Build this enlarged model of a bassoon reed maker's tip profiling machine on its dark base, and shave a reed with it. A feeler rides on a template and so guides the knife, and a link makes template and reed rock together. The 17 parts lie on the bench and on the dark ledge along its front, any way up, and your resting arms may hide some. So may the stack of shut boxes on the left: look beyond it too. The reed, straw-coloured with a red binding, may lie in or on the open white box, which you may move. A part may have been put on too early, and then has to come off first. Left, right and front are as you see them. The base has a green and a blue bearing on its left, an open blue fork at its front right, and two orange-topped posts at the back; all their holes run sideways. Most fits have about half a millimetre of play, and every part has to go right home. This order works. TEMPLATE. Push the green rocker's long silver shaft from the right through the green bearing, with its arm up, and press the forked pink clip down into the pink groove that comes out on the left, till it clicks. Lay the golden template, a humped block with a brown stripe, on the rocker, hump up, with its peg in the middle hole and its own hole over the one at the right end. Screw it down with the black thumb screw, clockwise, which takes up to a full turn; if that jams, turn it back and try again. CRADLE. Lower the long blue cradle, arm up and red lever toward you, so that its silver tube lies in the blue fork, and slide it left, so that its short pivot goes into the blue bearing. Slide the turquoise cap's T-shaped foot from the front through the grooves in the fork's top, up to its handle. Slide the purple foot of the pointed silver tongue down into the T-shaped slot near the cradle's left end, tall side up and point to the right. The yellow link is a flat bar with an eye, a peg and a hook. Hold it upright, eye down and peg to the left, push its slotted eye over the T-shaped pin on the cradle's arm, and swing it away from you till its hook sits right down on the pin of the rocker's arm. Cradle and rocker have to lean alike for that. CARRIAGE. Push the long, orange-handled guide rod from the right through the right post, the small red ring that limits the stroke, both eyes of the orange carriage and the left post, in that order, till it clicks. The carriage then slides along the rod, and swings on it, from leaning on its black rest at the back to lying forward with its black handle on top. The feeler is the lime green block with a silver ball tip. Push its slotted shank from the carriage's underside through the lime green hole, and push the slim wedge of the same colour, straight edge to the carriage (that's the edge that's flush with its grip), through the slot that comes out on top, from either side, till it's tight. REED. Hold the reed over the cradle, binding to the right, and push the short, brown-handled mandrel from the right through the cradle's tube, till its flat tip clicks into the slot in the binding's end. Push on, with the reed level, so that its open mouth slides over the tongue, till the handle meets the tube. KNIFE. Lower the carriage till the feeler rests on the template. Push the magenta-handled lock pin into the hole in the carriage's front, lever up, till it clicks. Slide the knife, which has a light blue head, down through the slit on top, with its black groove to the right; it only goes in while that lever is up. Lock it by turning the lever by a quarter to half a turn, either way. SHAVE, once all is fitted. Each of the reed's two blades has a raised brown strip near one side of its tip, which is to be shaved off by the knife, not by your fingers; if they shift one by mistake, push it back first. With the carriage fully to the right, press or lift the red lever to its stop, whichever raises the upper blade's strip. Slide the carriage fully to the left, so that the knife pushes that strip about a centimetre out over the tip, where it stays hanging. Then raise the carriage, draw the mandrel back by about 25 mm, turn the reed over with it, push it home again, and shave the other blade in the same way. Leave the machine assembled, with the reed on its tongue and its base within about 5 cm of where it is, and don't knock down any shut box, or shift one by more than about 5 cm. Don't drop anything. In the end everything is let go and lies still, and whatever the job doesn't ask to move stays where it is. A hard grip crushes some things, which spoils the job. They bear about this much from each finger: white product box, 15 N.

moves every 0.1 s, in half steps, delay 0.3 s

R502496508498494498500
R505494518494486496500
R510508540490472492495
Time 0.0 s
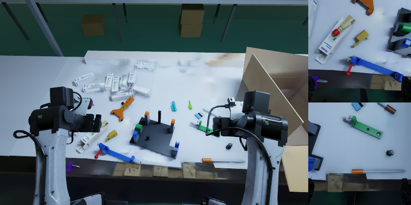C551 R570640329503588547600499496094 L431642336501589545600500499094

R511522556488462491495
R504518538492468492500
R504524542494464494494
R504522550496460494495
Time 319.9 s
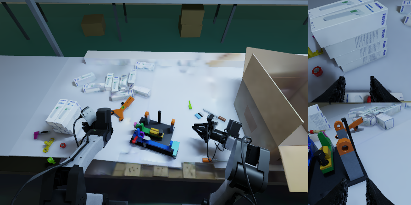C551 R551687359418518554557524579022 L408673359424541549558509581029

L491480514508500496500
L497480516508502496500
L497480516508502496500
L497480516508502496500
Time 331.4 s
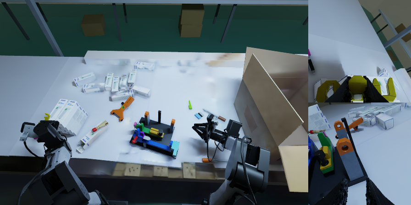C551 R551687359418518554557524579022 L363660351429521567537431562014

L581488526519532487490
L584492534517536485490
L573494526515530487490
L579496526515534485490
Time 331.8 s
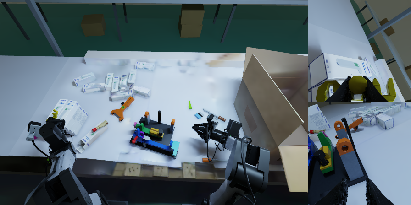C551 R551687359418518554557524579022 L373658355439518577539422549014

L587500528513538483490
L581500522511534485490
L587502522511536485490
L585504518511534483490
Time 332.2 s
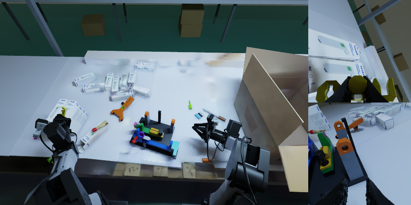C551 R551687359418518554557524579022 L382660360451518585539417540014

L585504518509534484490
L565500511509526488490
L556500505507522488490
L552502503506520490490
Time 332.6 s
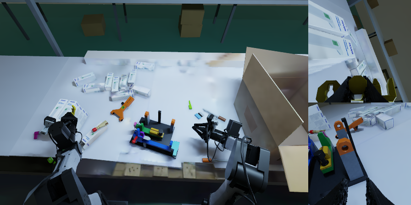C551 R551687359418518554557524579022 L392661364467519592538413532014

L554504503506520490490
L552504501506520490490
L546506500504516490490
L542504498504516492490
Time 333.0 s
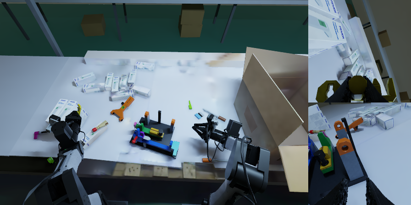C551 R551687359418518554557524579022 L398661366476518595537411526014

L542504498504514492490
L540506498504514492490
L540506498504514492490
L532504496504512494490
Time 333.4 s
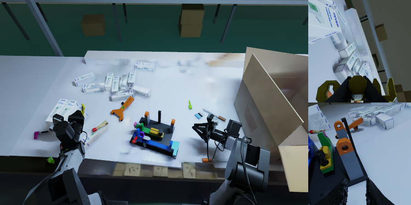C551 R551687359418518554557524579022 L402662367482518597535409523014

L526504497502508496490
L524504495502506496490
L522504495502506496490
L520506495502506496490
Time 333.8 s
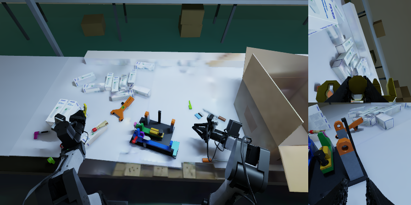C551 R551687359418518554557524579022 L404662368486518597535409522014

L520504495502506496490
L518502495
L512496497
L506492498
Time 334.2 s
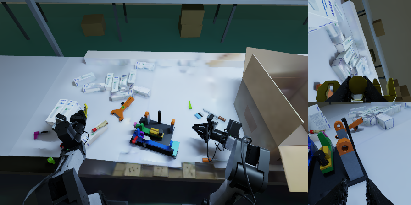C551 R551687359418518554557524579022 L405663367487518598534408521014

L502490498
L502490498
L500492498
L500494498
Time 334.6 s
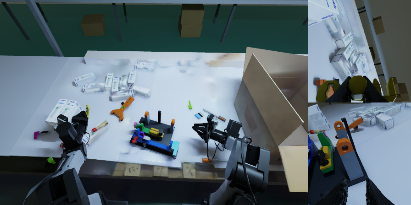C551 R551687359418518554557524579022 L407664367490518598533408521014

L500496498
hold
L528508505498512494490
L559516509497524488490
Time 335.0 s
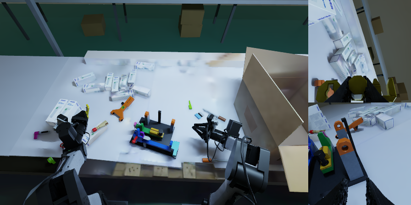C551 R551687359418518554557524579022 L407663367490517598533408520014

L561518509497526486490
L571524509495532484490
L575528510493534482490
L565528509493530484490
